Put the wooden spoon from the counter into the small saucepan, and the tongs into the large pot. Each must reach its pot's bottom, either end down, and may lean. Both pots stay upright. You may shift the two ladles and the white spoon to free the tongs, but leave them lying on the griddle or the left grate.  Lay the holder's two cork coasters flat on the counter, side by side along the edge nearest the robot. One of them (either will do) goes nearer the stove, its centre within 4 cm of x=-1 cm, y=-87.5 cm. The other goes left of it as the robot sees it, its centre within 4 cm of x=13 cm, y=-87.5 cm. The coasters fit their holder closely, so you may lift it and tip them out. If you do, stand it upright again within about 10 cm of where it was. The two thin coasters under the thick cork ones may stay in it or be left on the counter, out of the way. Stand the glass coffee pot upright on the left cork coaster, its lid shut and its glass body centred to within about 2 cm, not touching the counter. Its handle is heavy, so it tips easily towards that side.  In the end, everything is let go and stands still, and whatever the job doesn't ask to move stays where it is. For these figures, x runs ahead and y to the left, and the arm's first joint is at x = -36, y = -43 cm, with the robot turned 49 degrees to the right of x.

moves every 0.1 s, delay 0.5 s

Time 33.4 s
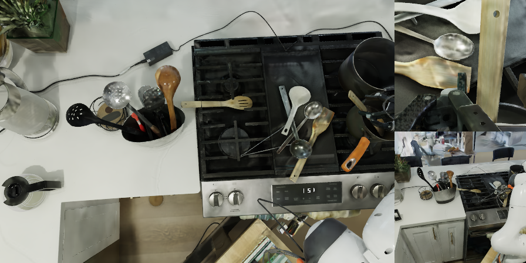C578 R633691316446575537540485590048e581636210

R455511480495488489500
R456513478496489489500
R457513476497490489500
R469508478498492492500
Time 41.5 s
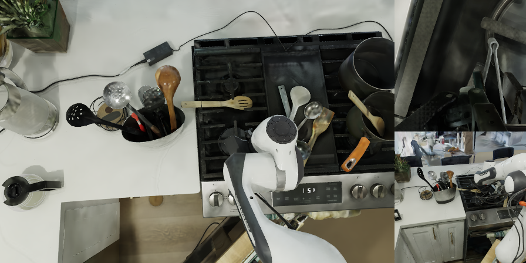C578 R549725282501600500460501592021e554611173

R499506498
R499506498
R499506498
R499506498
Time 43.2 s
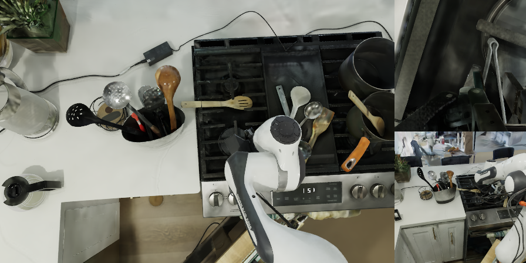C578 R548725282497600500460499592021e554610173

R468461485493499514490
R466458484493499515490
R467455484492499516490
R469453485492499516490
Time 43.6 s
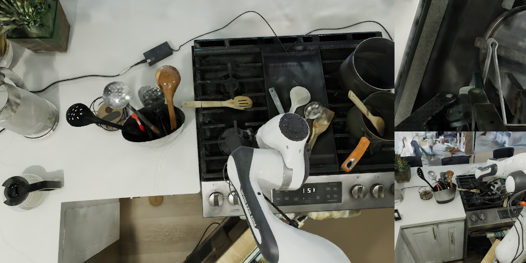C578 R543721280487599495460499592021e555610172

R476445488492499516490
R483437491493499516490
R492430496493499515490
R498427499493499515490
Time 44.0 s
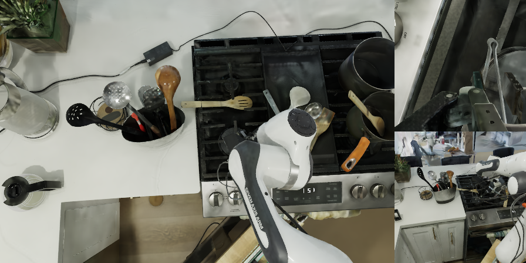C578 R532713276472595489460499592021e556610170

R509432516497503512490
R518439532501507509490
R523453540502509505490
R524464542502509503490
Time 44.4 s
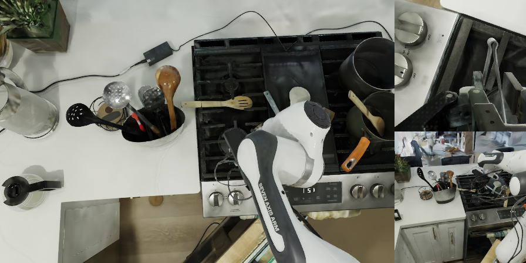C578 R526699273457588482460499592021e557610168

R522471541501508502490
R516479532500506501490
R516479532500506501490
R517477533501507501490
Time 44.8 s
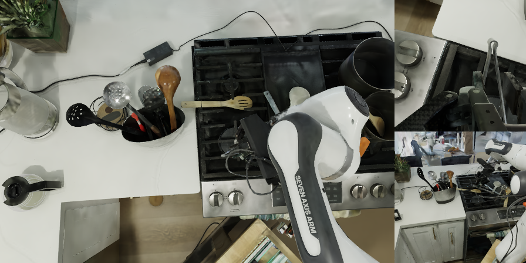C578 R529681279445583487467492594021e558610170

R520474536501508502490
R517477529500506501490
R518477529500507501490
R518476532500507501490
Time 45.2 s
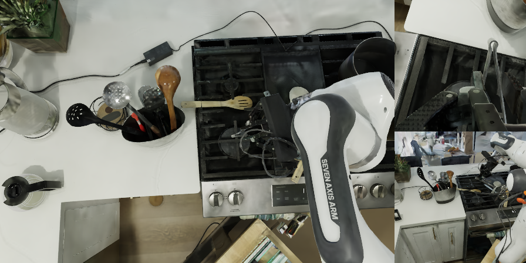C578 R534674291442581496475487596021e556611175

R520474536501509502490
R516479528500507501490
R518480528500507501490
R520480530500508502490
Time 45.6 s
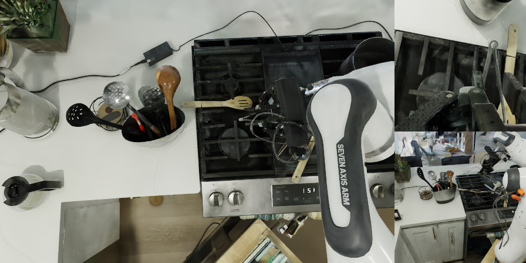C578 R539669300440580504483482597021e555613180

R523477534500510503490
R528478535501510503490
R529479535501510503490
R528481533501510502490
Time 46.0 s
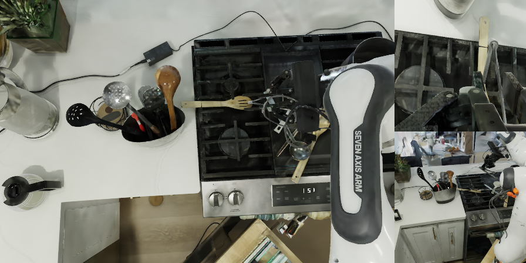C578 R544663310439578513491476597021e555615186

R530482533501510502490
R532483533501511503490
R534484534502511503490
R537487533502512503490
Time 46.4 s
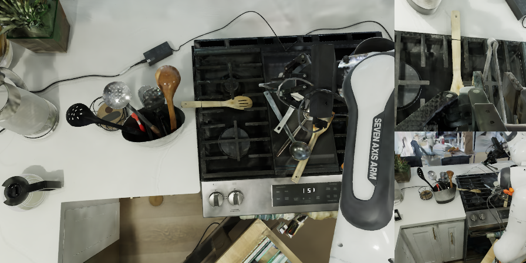C578 R552657320437574524501471596021e555617191

R538489532503512503490
R539490532503512503490
R527492523501509502490
R529494521501509503490
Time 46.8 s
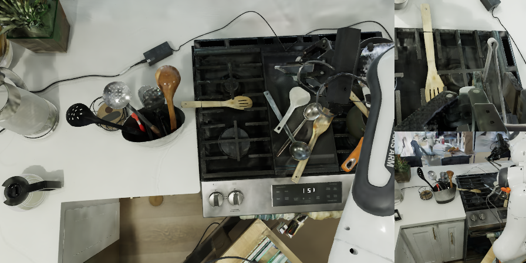C578 R562652329438571534512466593021e557620197

R531494522502509503490
R537494523503511504490
R530495518502508503490
R531497517502508503490
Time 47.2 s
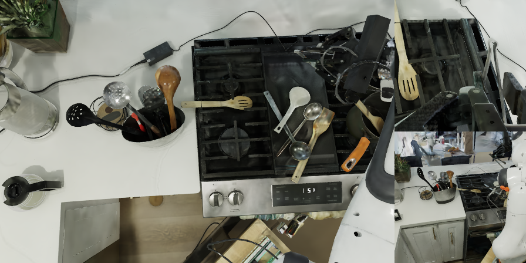C578 R574650337440567544524462589021e560623202

R533497518502509504490
R538497520503510504490
R531498516502508504490
R532498517502508504490
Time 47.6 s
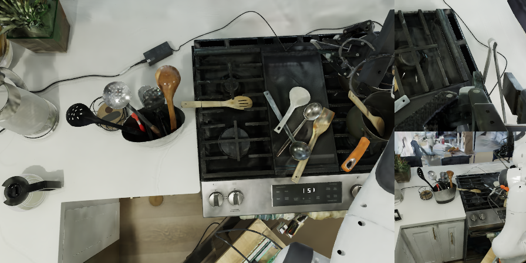C578 R584649343443563553533458585021e563626204

R534497518503508504490
R537497520504509505490
R530497517503507505490
R526498516502506504490
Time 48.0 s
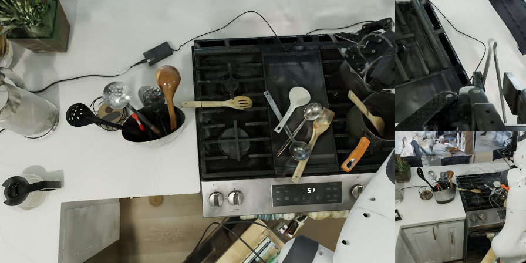C578 R596649347447559561542455579021e566628207

R522497515502506504490
R519496514502505504490
R515496512501504504490
R512496511501503504490
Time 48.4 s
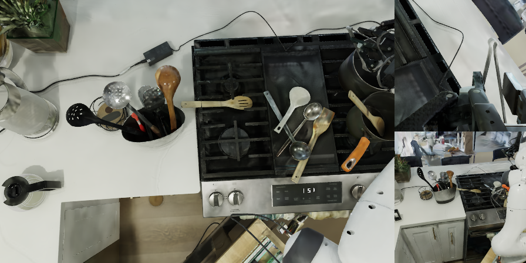C578 R607649351452554569550452573021e569631209

R509496510500503504490
R507496509500502504490
R506496508500502503490
R506496508500502503490
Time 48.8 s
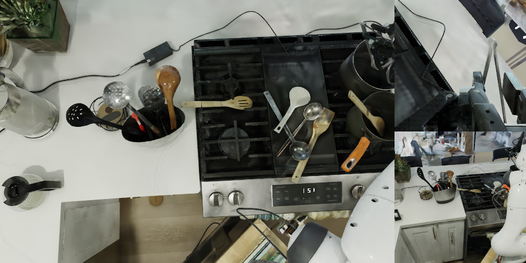C578 R615650354455551573554451568021e572634211

R506496508500502504490
R503496507500501504490
R501497506500500504490
R499497505500500503490
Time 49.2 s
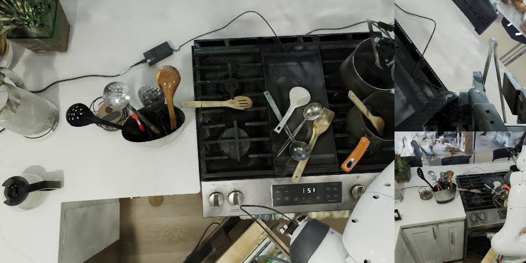C578 R618650355457550575557450566021e574635212

R497496504
R496496504
R496496503499499503490
R497497503
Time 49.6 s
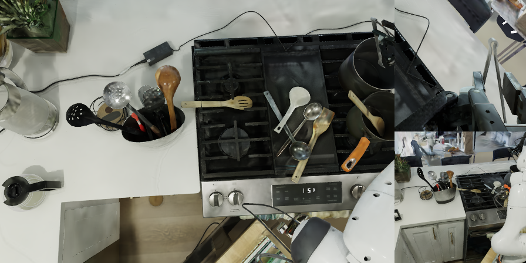C578 R621650357458549576558450564021e575636213

hold
hold
R498502498
R498501497
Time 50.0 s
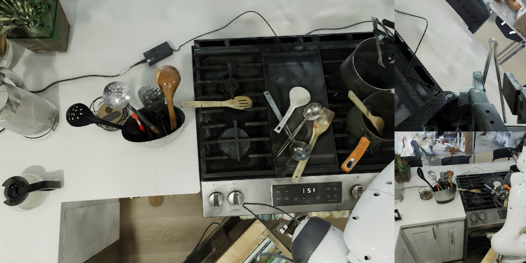C578 R620649357458548577559450564021e575637213

R498500497
R499500498
hold
hold
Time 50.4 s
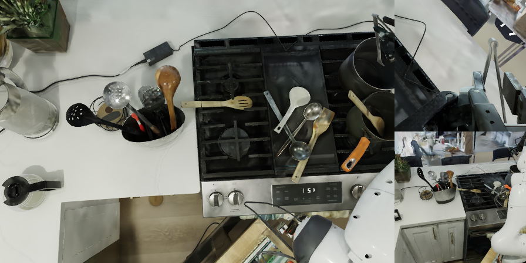C578 R620649358457548577560452564021e577638214

hold
hold
hold
hold
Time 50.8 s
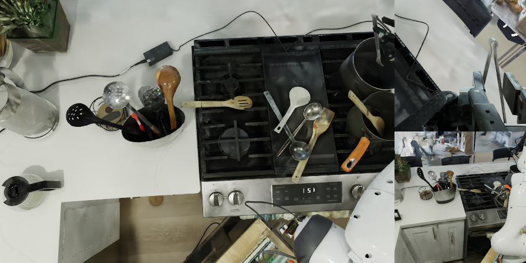C578 R620649358456548576559452565021e577638214

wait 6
R506515498
R511528497
R513534497
R516540498
R516542499
R514536501503500499490
R514536502504500500490
R514535503505501500490
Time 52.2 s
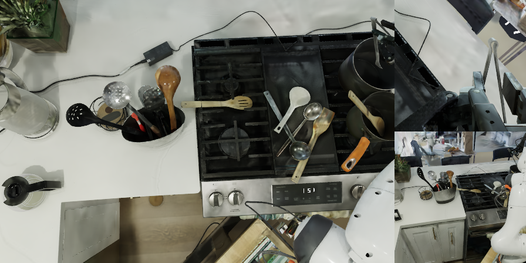C578 R622654357456549575560454565021e577639214

R514532504505501500490
R514529504506501500490
R512524505506501500490
R511519505506501500490
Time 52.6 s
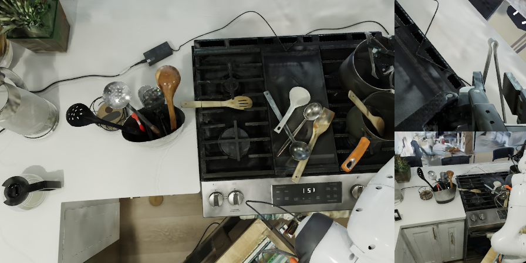C578 R626666355456552574559455567021e578640215

R509514506505502500490
R508510506505502500490
R506507506505502500490
R506506506506501500490
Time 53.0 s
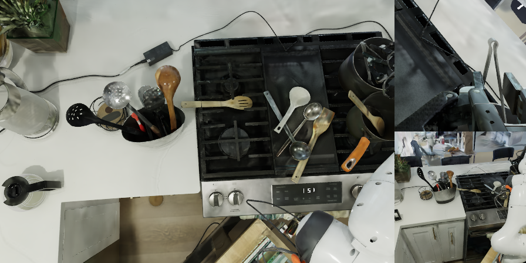C578 R630678355456552573559455567021e580642216

R506506506506501500490
R506507506505501500490
R506508506505502500490
R505505506505502500490
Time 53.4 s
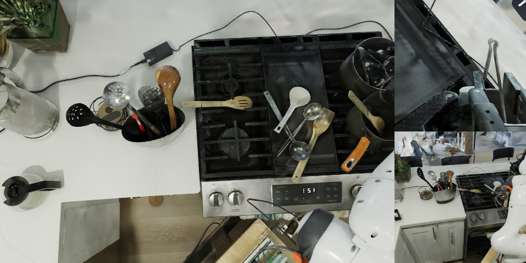C578 R632682354456552573559455567021e581644217

R504501506505502500527
R503499506505501500527
R503497506505501500527
R503497506505501500519
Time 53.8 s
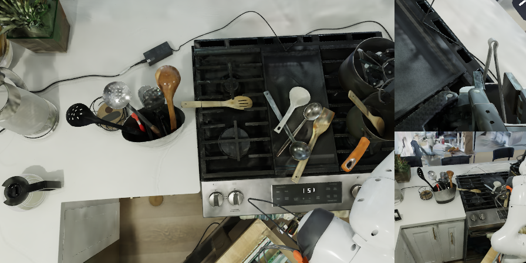C578 R633685354456552573559455567021e582645217

R503497506505501500510
R503499505504501500500
R502501503503501500500
R501502502
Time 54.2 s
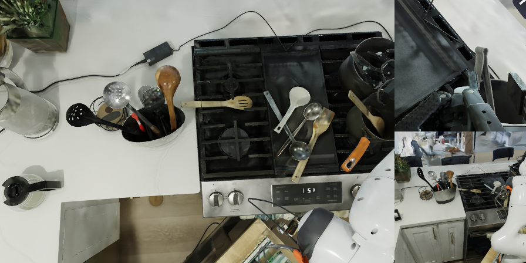C578 R634686354456552573559455567037e582645217

hold
hold
hold
hold
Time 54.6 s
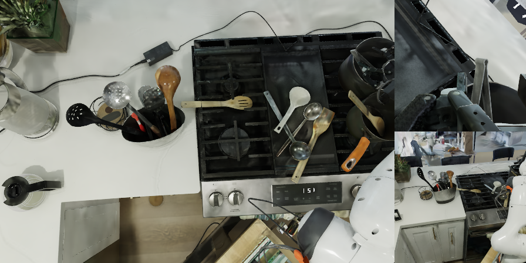C578 R634685355456549575559452565048e582645217

hold
hold
hold
hold
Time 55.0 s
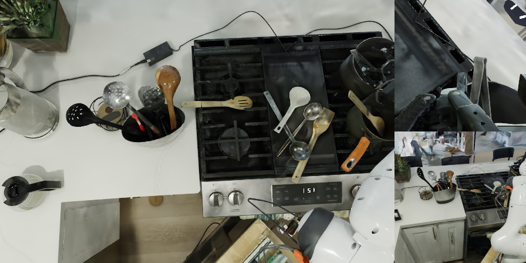C578 R635686356457548576559452564048e582645217

hold
R502478488
R504457477
R499443464
R491438454
R476454450497498499500
R464471452496497497500
R460487458496497496500
R457498462497497494500
R457504463497498493500
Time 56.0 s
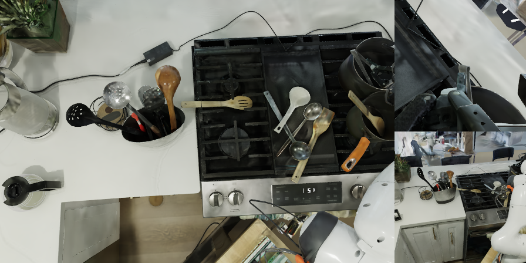C578 R637672351458546578559448562048e580639213

R456505461498498493500
R465503465498499494500
R465501464499498494500
R465500463499498493500
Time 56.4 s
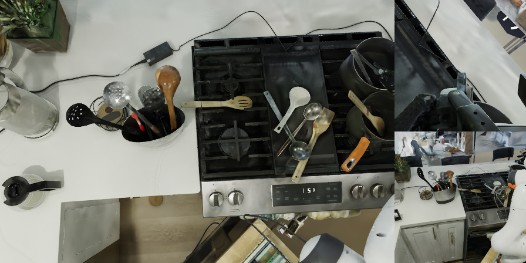C578 R628663342458547577556447563048e574627203

R461500461499498493500
R468499467499498494500
R466497466500498494500
R465497466500498493500
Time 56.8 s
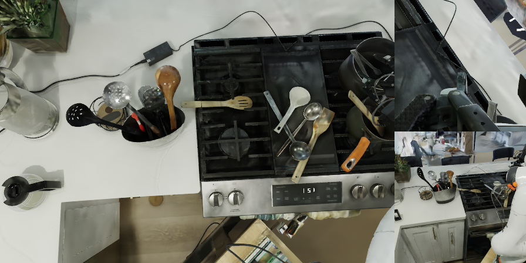C578 R616663335459550576552444564048e567619193

R462497464500498492500
R469497469500498494500
R468495468500498494500
R469496467500499493500
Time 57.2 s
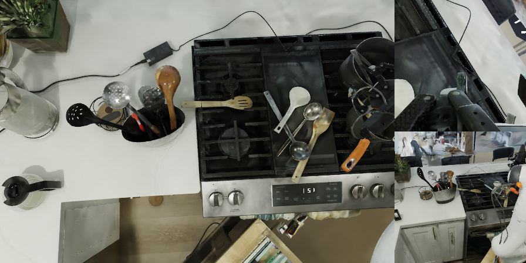C578 R606664328460552576548441565048e563614181

R466496465500499492500
R472495470500499494500
R470494470500499495500
R470495470500500495500
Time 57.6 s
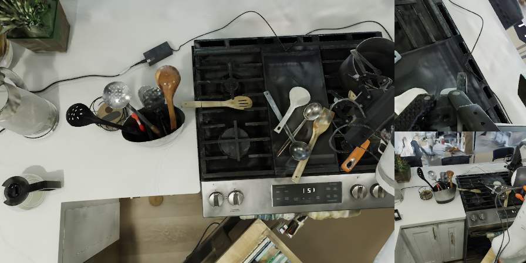C578 R595664321462553575543438566048e562610170

R467495469500500494500
R473495474500500495500
R472495474500500495500
R472495473500500495500
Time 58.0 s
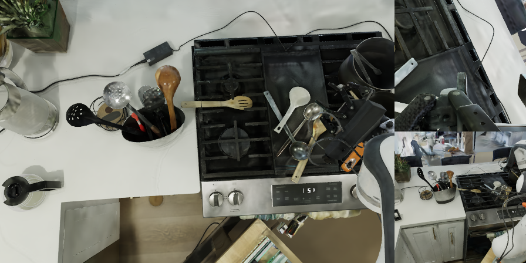C578 R584664314463555575537435566048e561609158

R468496472500500494500
R475495477500501496500
R473495477500501495500
R472495478501501495500
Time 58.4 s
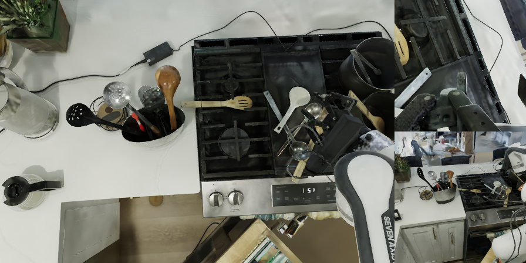C578 R574664307465556575532432566048e560609149

R468496477501501494500
R476496481500501496500
R474496481500501496500
R473496481501501495500
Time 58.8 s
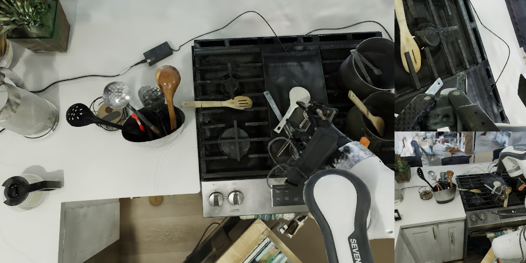C578 R563664301467558574527430566048e559610140

R469496480501501494500
R476496484501501496500
R475496484501501495500
R474496484501501494500
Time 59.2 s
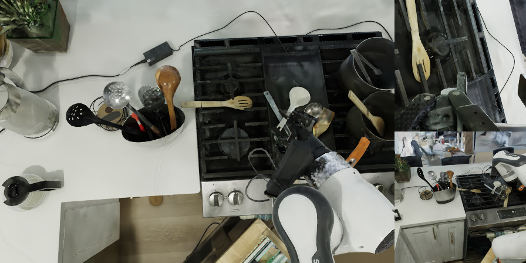C578 R552665295468559574521428566048e557612134

R469497484501501493500
R477496487501501494500
R476497488502501492500
R475497489502500489500
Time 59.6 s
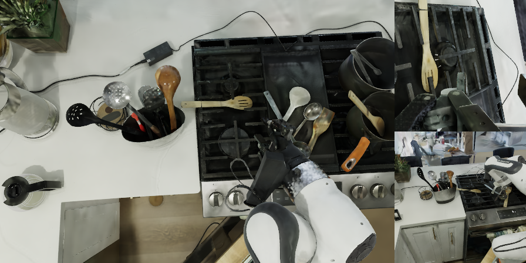C578 R541666290470560574516426566048e555613128

R469498488502499486500
R478496492502500489500
R477496492503500489500
R475496493503500488500
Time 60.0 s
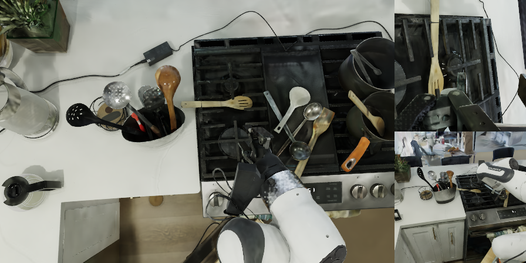C578 R529668285473561574509425565048e552615124

R468497492503499486500e468511488
R476496495503500490500
R475496495503500489500
R473496496503500488500
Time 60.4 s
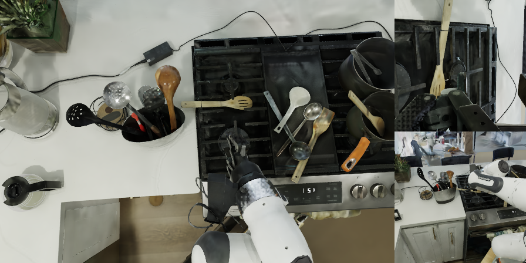C578 R519670281478563575496423564048e547616121

R466497495504499486500
R473494497503500490500
R470493499503500490500
R467492500504499489500
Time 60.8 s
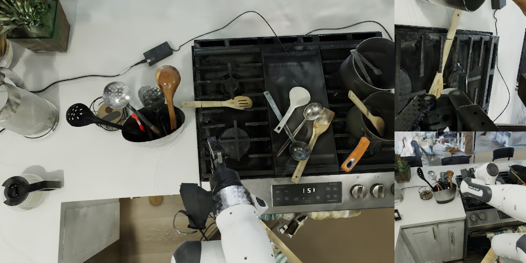C578 R508672278482564575484423561048e540619118

R460493500504498487500
R467492502503499490500
R465492502503500490500
R463493502503499489500
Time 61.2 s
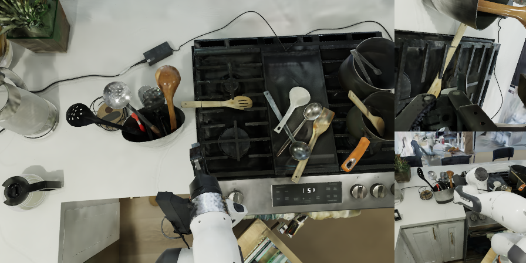C578 R499675275488564576471424559048e533622116

R456494501503499487500
R464492502502500489500
R462492502502500489500
R460492503503500488500
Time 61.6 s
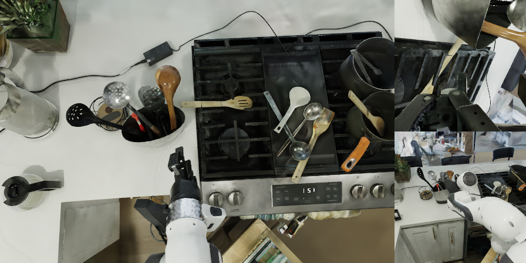C578 R488678273492562578459427555048e526625114

R454494502504499487500
R461492503503500489500
R460492503504500489500
R458491503504499488500
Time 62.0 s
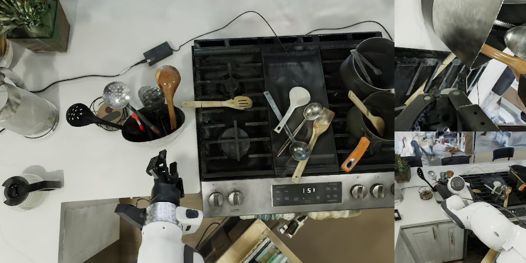C578 R478681271497562579448432552048e519629114

R451492502505498487500
R459490503504499490500
R457490503505499489504
R454490503505499488500
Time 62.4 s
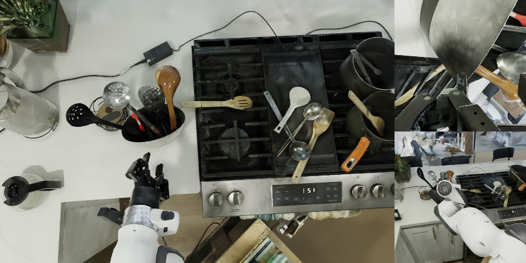C578 R468684270501561579439438549048e513633114

R448491502505499487500
R455489502505499490500
R454488503506499489500
R452488503506498488500
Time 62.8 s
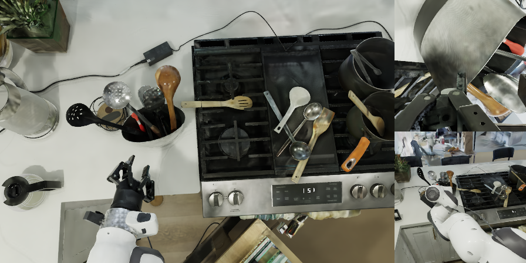C578 R456688269506558581428446544049e506638114

R446490502506498487500
R455487502506499490500
R453488504506498488500
R451490506507497486500
